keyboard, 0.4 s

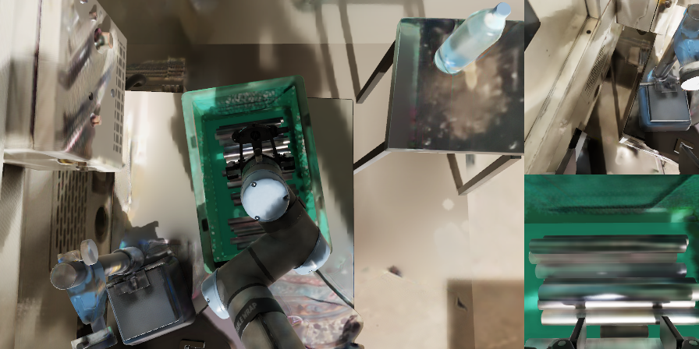R -24 989 148, -5 94 34, 99 0 15, 68. L -369 593 -355, -16 88 45, 94 0 34, 88. Camera 1020, -2 99 11, 100 2 0

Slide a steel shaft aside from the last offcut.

R> d2 s9
